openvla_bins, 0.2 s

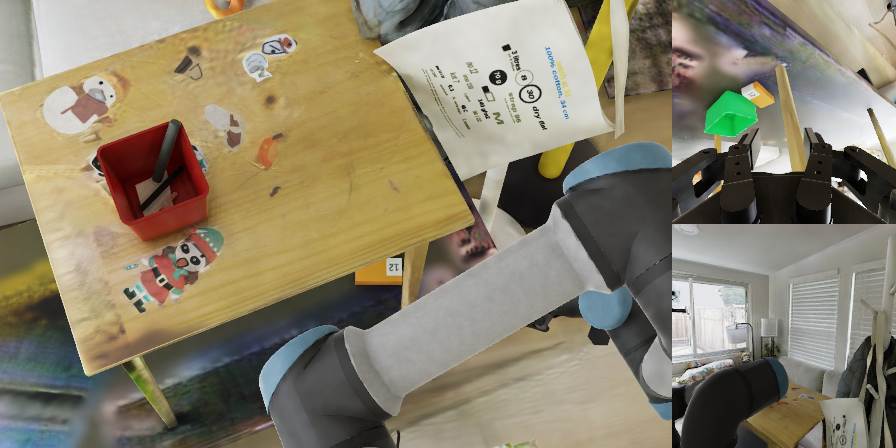R 314 129 1572, -70 9 71, -43 74 -51, 40. Camera 1744, 0 -42 -91

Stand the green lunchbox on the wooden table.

125 123 136 131 126 123 120
